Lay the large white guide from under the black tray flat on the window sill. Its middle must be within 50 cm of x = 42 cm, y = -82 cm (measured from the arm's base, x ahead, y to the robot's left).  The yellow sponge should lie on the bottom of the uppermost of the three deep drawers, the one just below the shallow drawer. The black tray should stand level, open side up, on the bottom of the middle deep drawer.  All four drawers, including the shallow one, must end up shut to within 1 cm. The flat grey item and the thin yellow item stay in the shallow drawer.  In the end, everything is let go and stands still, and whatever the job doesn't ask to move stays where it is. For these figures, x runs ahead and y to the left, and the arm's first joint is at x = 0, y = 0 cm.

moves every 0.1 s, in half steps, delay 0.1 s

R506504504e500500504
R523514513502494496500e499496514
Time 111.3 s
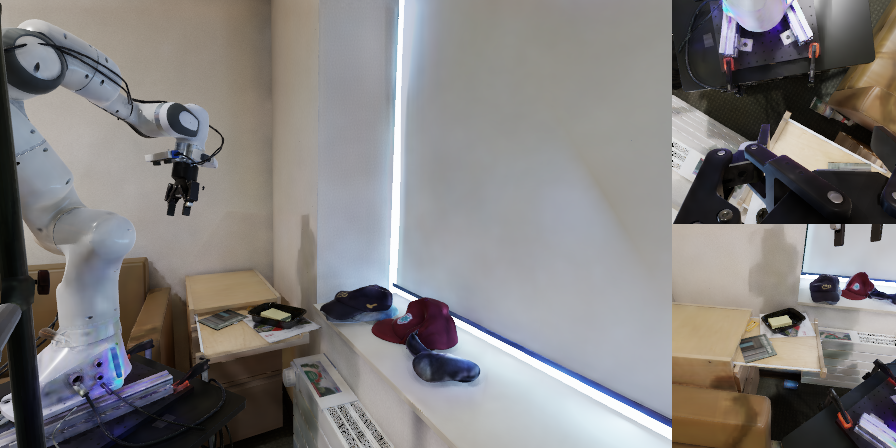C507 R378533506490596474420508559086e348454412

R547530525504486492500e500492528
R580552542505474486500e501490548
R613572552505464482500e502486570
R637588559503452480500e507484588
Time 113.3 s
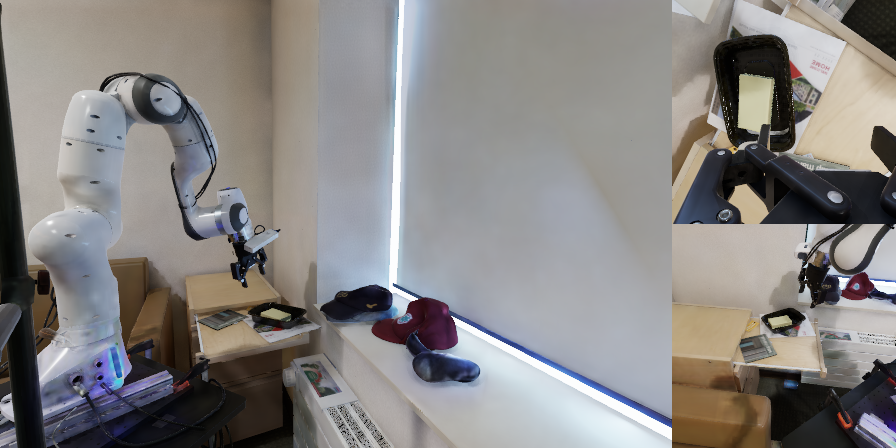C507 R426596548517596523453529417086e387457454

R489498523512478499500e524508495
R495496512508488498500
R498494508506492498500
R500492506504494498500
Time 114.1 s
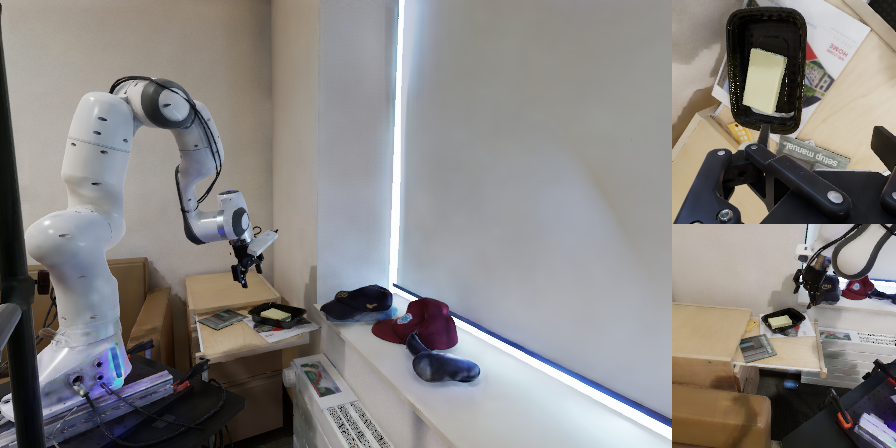C507 R424597552513594530463533413086e391459454

hold
hold
hold
hold
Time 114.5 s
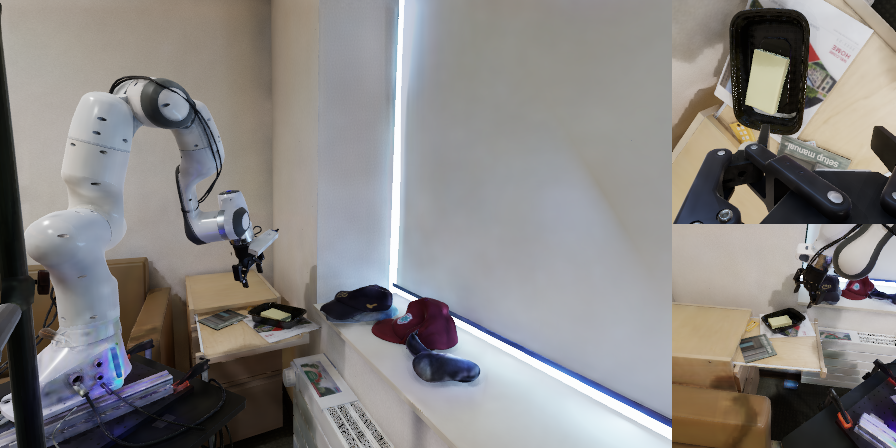C507 R424597552514594531464534413086e392459454

hold
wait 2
R509540510500500500483
R519580521500500500483
R526618533500502502469
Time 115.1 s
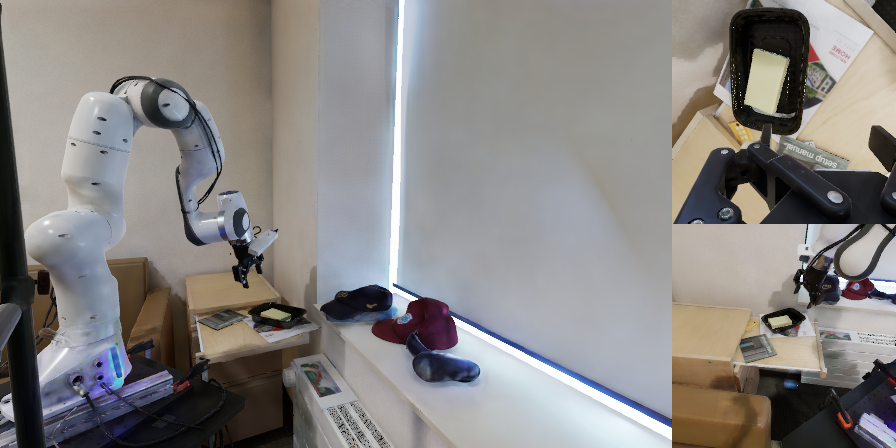C507 R425598551514594531465535413078e393460455

R528642545500504504478
R533652552500504506472
R537654556500504504481
R537644558500504500486
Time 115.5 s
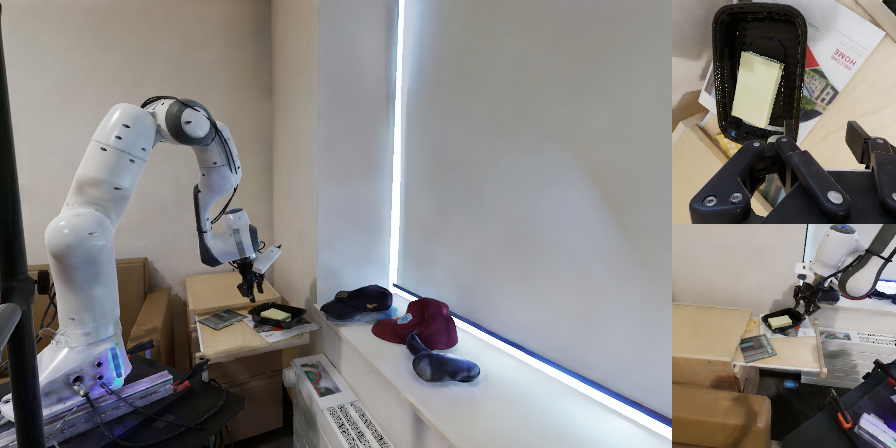C507 R427614554513594532465534413044e400469467

R537634558500502498494
R531614556e504602606
R527594553
R526574545
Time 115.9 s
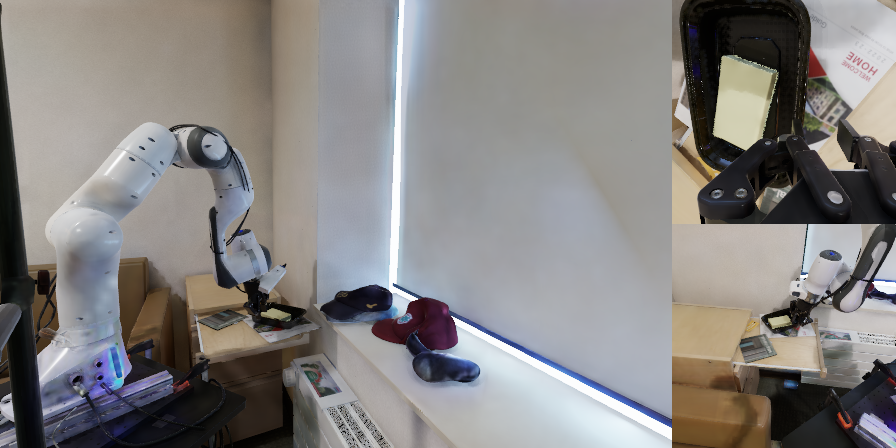C507 R430632558511594532465533413034e404483482

R526560539
R524540531
R519526523
R517516517500504496466
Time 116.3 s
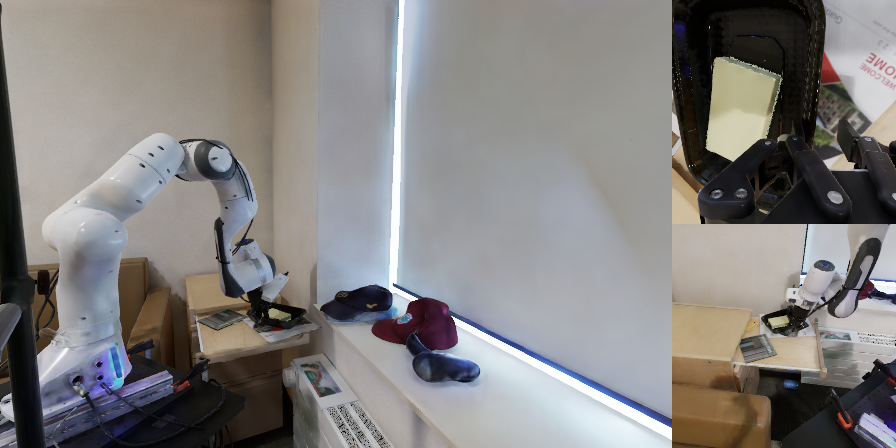C507 R431640562511594532465534413034e405490488

R515510513500504496466
R515506511500504496469
R513508509500504496478
R510508507498502496486
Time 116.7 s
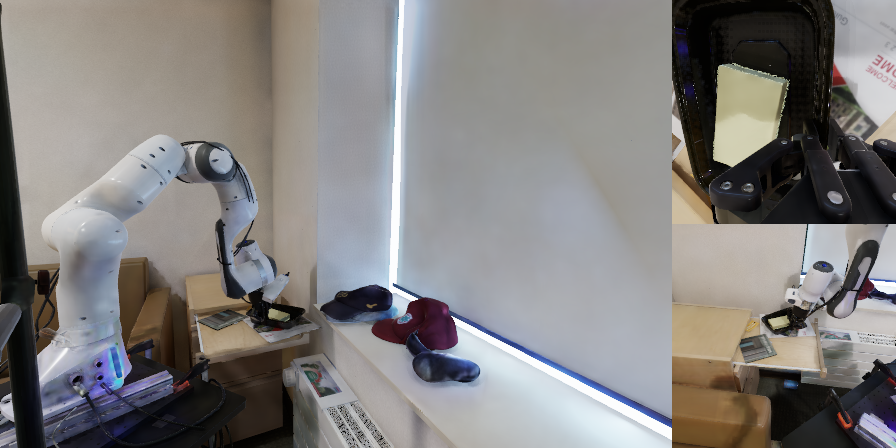C507 R432640563512594532464534413012e404491489

R506508506498502498490
R504508504498500498490
R504508500498502498490e500504504
R504476498
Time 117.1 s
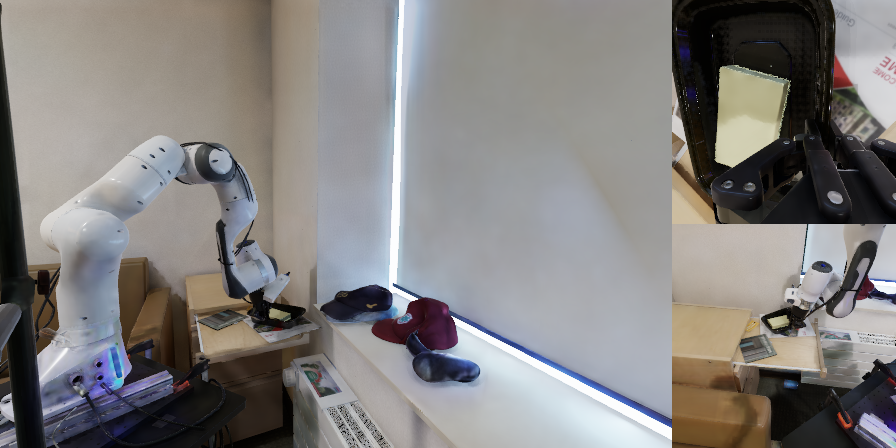C507 R433640564513594533464535413010e404492489

R502442496
R504410496
R503380490
R503394480
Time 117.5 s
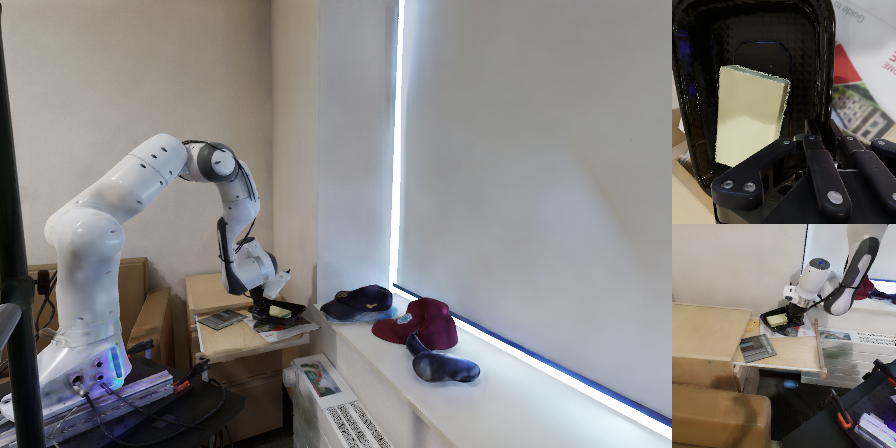C507 R434635568513593533462536415010e408489485

R496422468496496498490
R486454463494496498490
R482474465492496500490
R482482471492496500490
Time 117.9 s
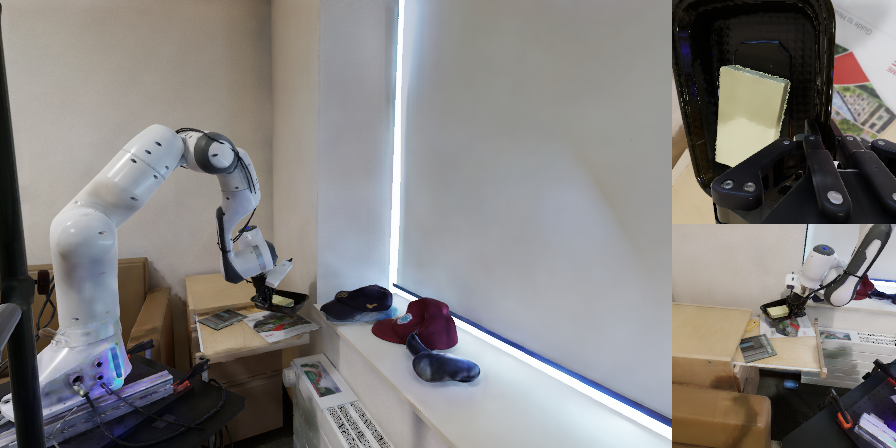C507 R435627567514593534463537415010e409484478

R487480475494496500490e485472483
R491480476
R493484478
R495490484
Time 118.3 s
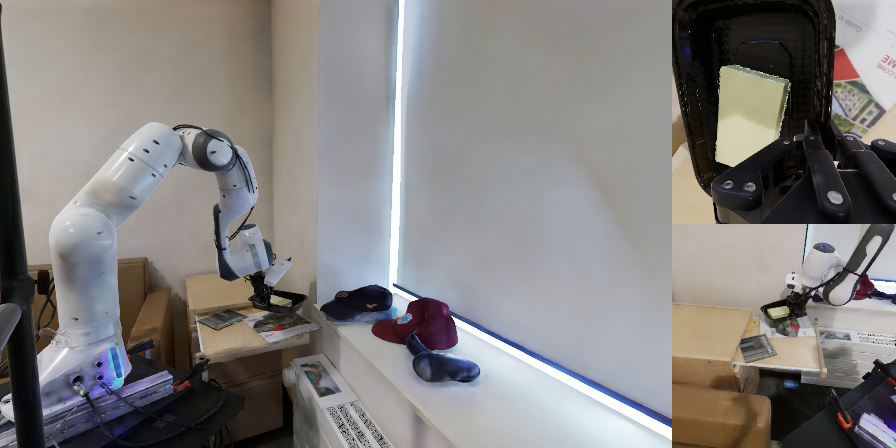C507 R434626565513594532463535414010e409482477

R498496492
hold
R504504502
R504506504
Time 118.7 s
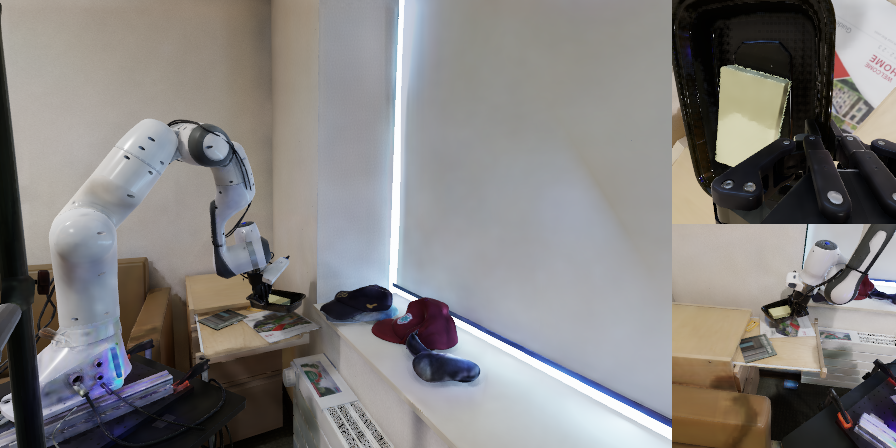C507 R433624563513594531464534413010e407479476

R504506506
R504506506
R502506506
R502506508
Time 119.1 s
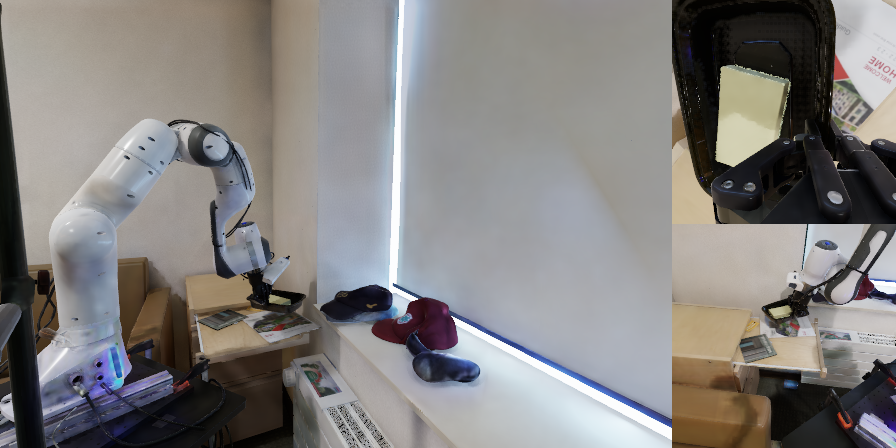C507 R433624563513594531464534413010e407479476

R500506508
R500504508
R500504508
R500504508
R500504508
R500502506
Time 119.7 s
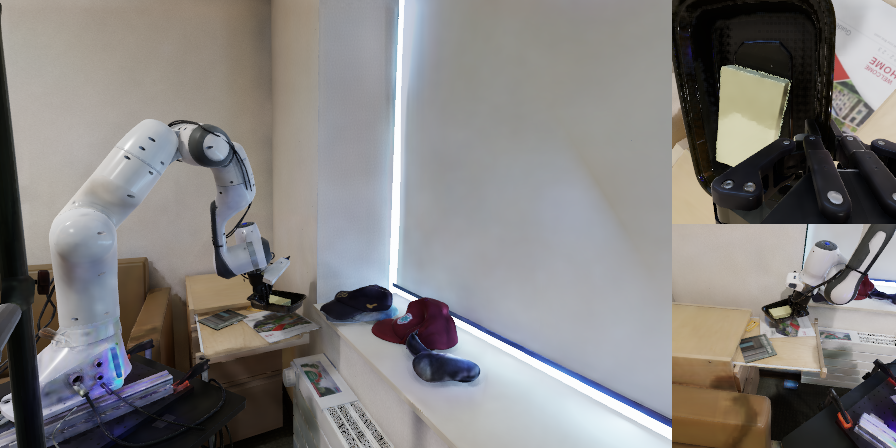C507 R433625563513594531464534413010e407480476

hold
hold
hold
hold
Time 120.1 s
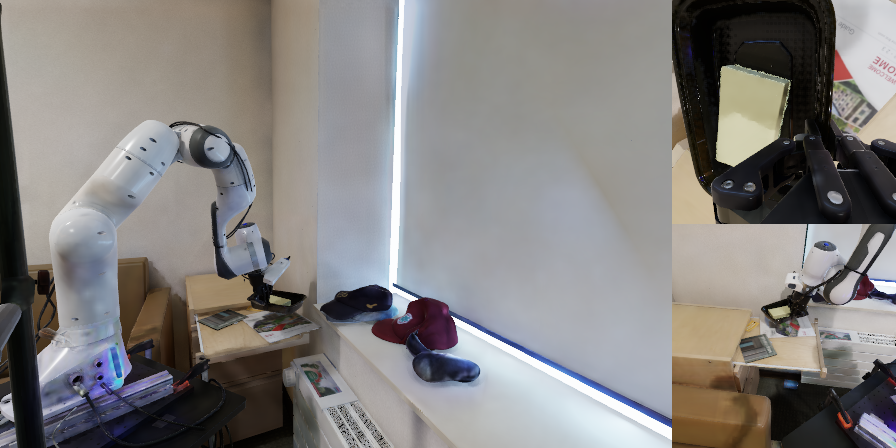C507 R433625564513594531464534413010e407480477

hold
R459498526500502500490
R419498553
R384498576500506500490
R365498592500508500490
R367498591498510498490
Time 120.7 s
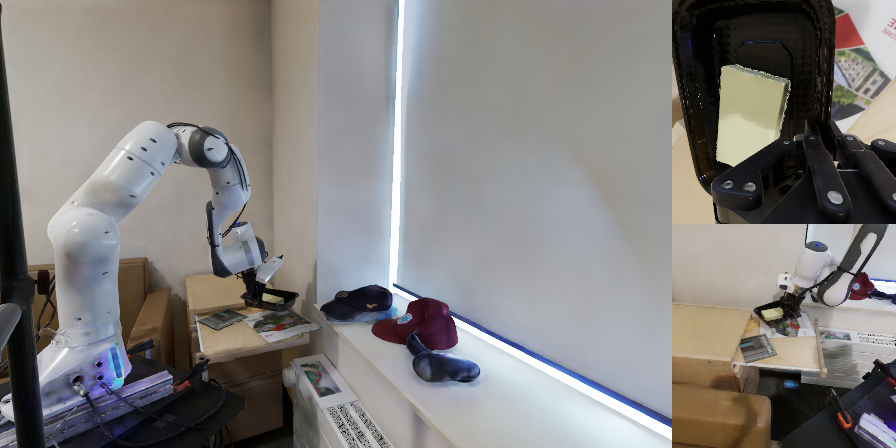C507 R422625571512594532465534413010e402480481

R377500587498512498490
R384502584498512498490
R388504584498512498490
R386506584498512498490
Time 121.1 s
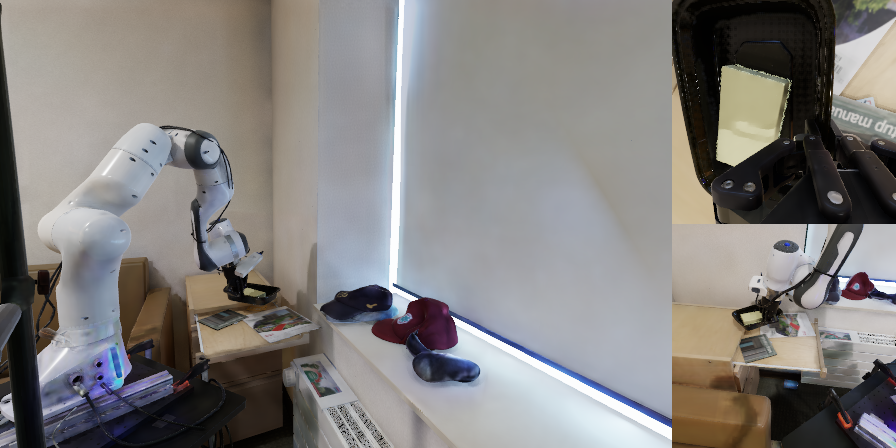C507 R401624585513594532463534414010e391481490

R383506587498512498490
R381508589498512498490
R379508591498512500490
R379508593500512500490
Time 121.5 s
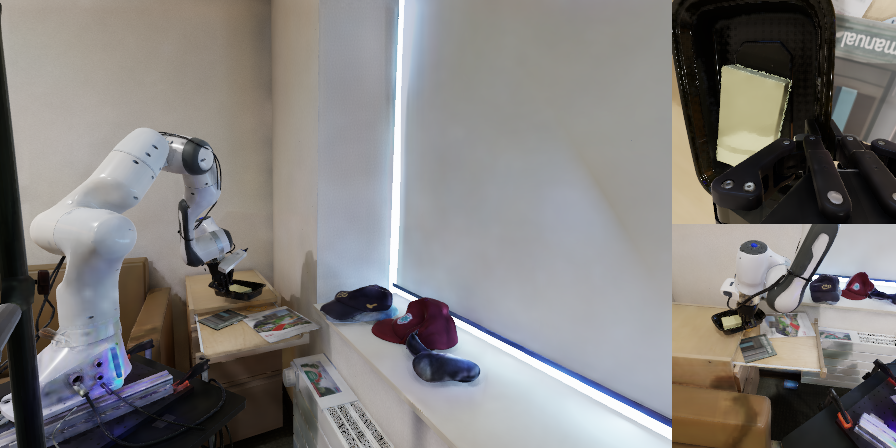C507 R382624597514594531461534415010e383485496

R381508595500512500490
R385512592498512498490
R387514592498514498490
R420536573498512500490
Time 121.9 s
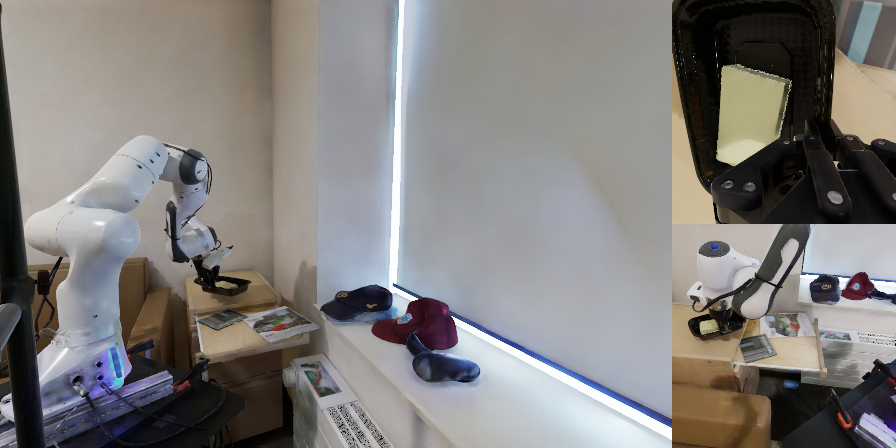C507 R362624610515594531459534415010e375491502

R451556551500510500490
R486564529500510500490
R509560516500510500490
R519538513500508498490
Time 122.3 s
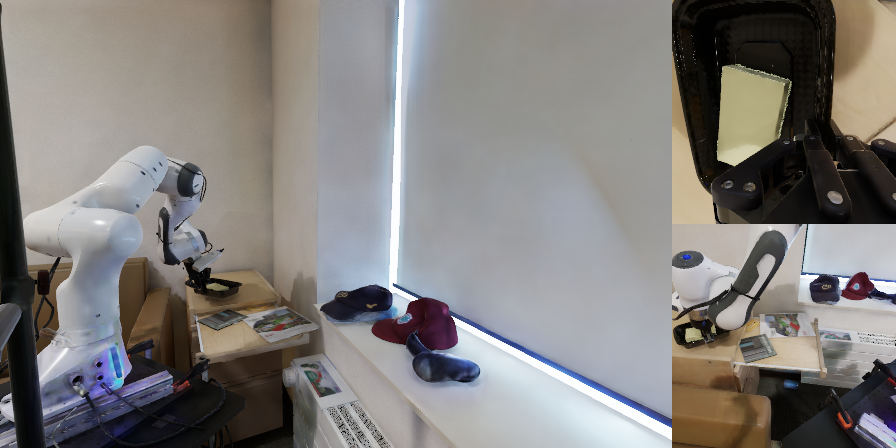C507 R352632616515594530457533416010e370500507

R517516513502506498490
R513506509502506498524
R510508503500504496524
R510508503500504496524
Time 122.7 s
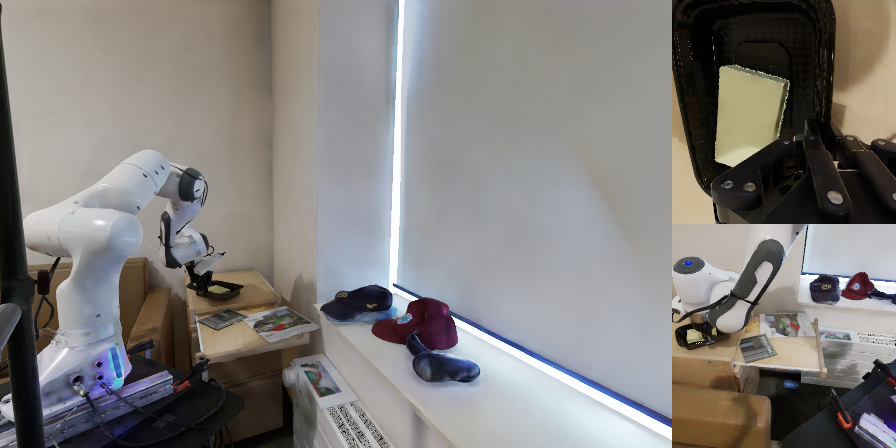C507 R352633617515594530456533416015e370503508

R510506503500504496515
R510502503500504496507
R508500502
R504498502
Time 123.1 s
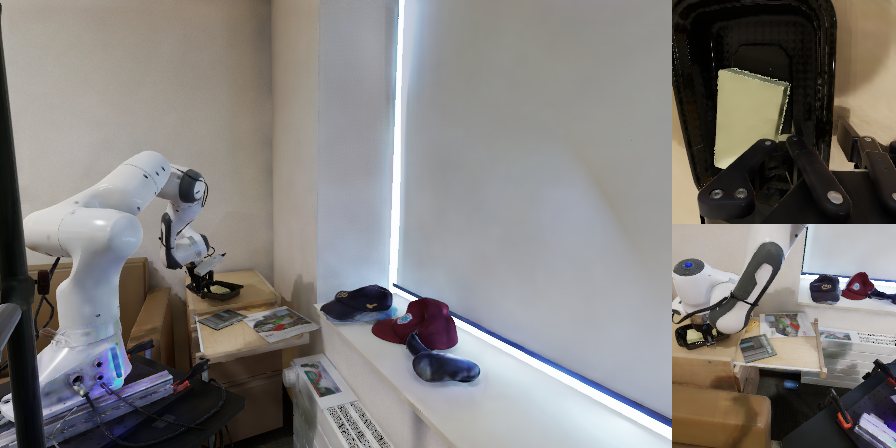C507 R353634618516594530456534417034e370504509

hold
hold
R496498498
R496500498
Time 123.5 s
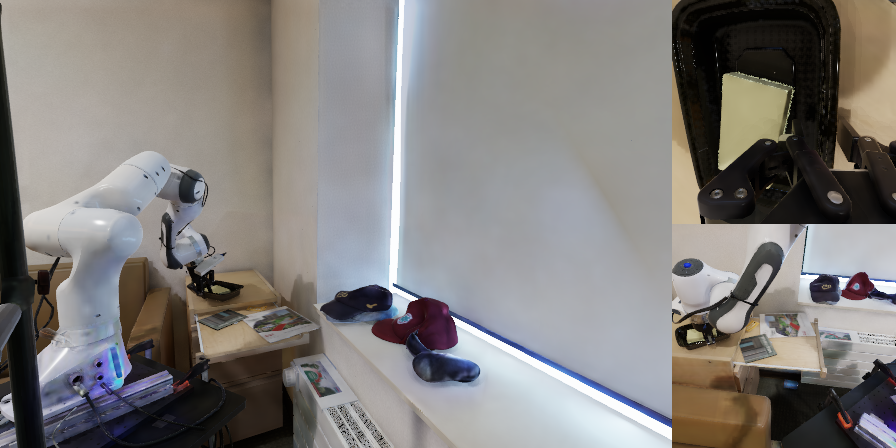C507 R354634618517594530455534417034e370504509

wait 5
R493464486
R489428475
R513408443498510504510
R541396410494518506510
